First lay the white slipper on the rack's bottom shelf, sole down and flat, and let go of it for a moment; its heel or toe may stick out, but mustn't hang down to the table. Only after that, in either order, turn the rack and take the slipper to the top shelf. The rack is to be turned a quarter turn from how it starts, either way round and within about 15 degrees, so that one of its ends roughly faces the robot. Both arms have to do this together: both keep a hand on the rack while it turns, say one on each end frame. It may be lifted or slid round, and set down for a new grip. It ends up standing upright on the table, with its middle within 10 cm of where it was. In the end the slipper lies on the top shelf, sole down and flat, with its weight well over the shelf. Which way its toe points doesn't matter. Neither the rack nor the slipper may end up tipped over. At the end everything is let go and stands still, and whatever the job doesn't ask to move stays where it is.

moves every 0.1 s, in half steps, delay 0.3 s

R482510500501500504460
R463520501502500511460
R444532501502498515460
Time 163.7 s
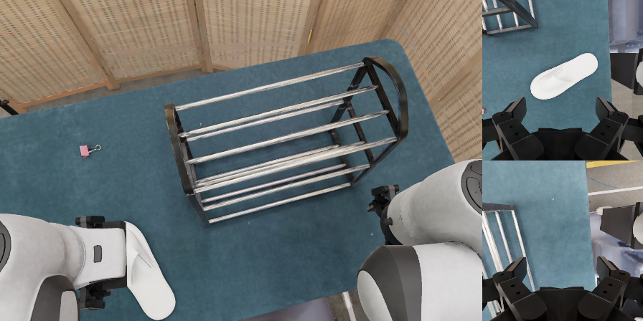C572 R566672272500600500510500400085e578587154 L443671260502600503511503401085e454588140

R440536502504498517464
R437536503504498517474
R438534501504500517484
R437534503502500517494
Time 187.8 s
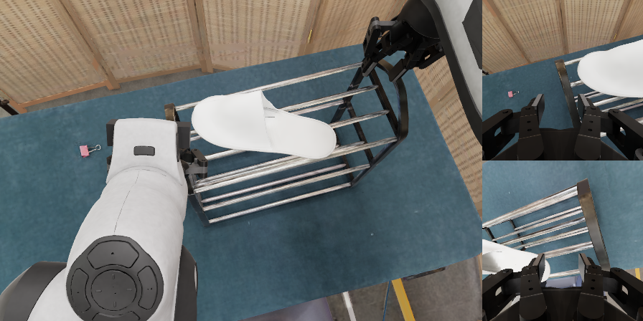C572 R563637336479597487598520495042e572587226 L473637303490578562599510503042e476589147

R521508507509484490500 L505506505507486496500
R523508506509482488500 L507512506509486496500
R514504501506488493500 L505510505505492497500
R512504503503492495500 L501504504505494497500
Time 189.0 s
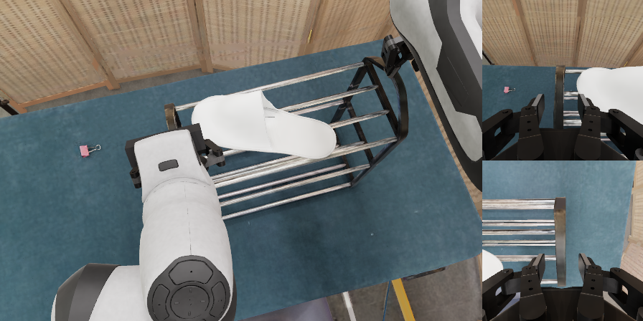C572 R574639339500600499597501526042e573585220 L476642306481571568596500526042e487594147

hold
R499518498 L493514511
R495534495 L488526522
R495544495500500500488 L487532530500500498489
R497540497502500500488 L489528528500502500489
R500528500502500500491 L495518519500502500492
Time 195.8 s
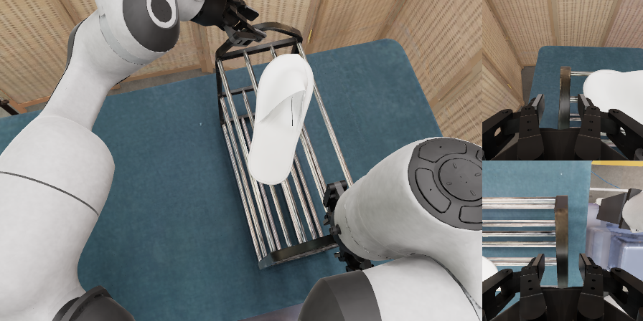C572 R540643267499600501526501403043e577588153 L509646368567571520528500404042e449605237

R502480500 L490480491
L499492494
R502508500 L507500496
R501506502 L507498498
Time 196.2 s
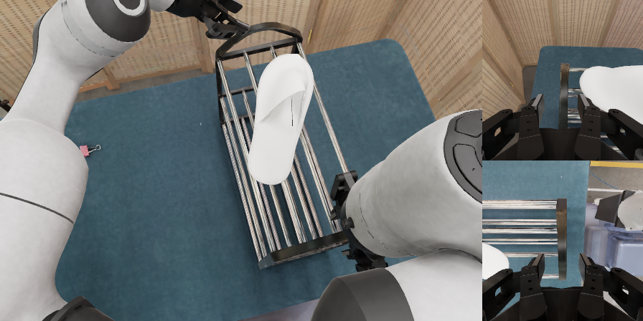C572 R540633267499600500526501403043e577587155 L502638366567571519527500404042e447603234

R500504502 L505496497
L503498497
hold
hold
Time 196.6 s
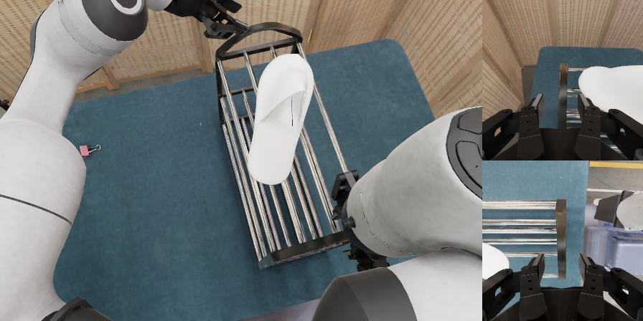C572 R540633267499600500526500403043e577587155 L502638365568571519527500404042e446603234

hold
hold
hold
hold
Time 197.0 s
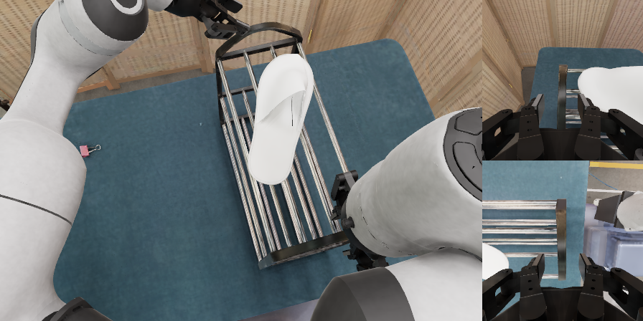C572 R540633267499600500526500403043e577587155 L503638365568571519527500404042e446603234

hold
hold
hold
hold
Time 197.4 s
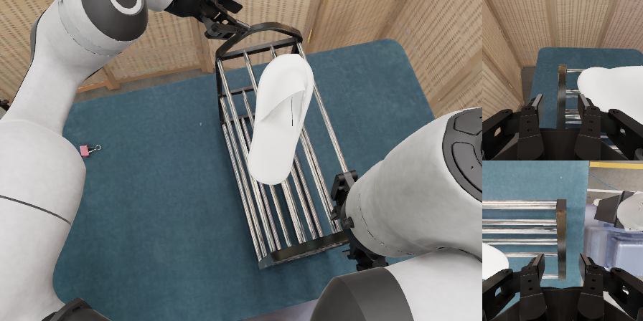C572 R540633267500600500526500403043e577587155 L503638365568571519526500404042e446603234

hold
hold
hold
hold
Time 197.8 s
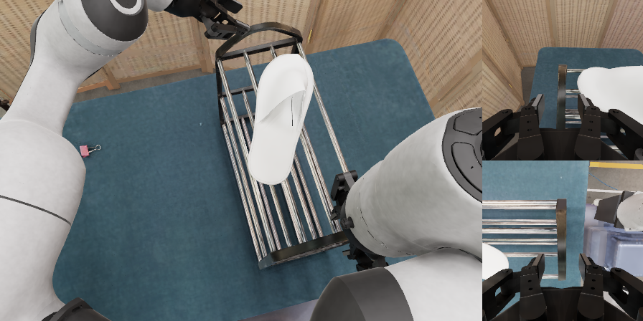C572 R540633267500600500526500403043e577587155 L503638365568571519526500404042e446603234

done
